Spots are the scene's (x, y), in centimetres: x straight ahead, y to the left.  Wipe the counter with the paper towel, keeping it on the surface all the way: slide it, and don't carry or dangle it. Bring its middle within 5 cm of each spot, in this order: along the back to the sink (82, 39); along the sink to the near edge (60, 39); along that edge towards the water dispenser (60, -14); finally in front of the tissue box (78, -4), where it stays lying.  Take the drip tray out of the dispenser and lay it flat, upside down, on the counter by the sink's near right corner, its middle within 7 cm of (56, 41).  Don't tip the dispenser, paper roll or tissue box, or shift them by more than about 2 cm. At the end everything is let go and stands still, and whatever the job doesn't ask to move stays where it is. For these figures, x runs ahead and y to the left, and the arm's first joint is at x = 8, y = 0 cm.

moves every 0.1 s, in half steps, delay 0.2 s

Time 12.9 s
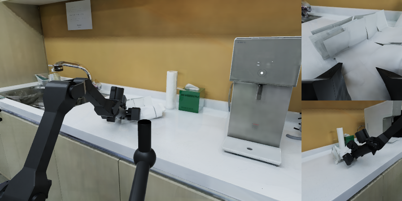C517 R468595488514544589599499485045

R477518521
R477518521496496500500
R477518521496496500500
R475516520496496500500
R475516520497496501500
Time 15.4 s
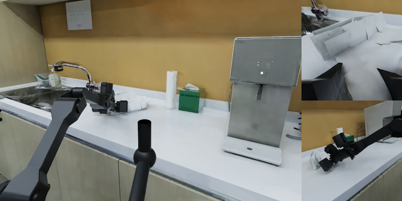C517 R448595514502541591600500498045

R487520506
R490520505
R492520505
R490518505
R490518505
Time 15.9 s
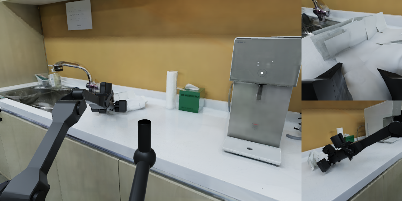C517 R446595516501540591600500499045

R490518505
R490520505
R490520505496498500500
R490520505
R490520505
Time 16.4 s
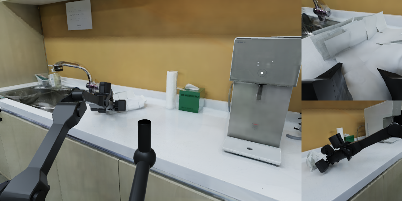C517 R445595518501541591600500499045

R490520505496498500500
R490520503
R494520500
R496522499
R494520498
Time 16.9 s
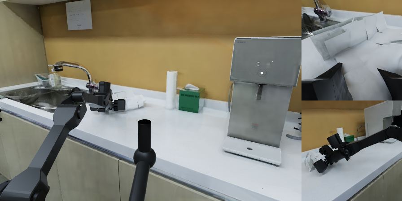C517 R444595519500541591600500500045

R496518499
R494522498
R493520497
R494522498
R496522499
R494520498
R495520496
R495520496
R494522498
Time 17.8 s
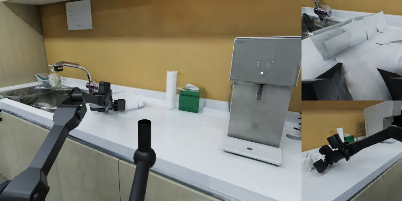C517 R444595520500541591600500500045

R496518499
R499520497
R497522497
R494520498
R496518499
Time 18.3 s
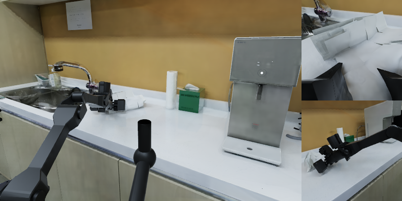C517 R444595520500541591600500500045

R499520497
R497518497
R497522497
R497522497
R496518499
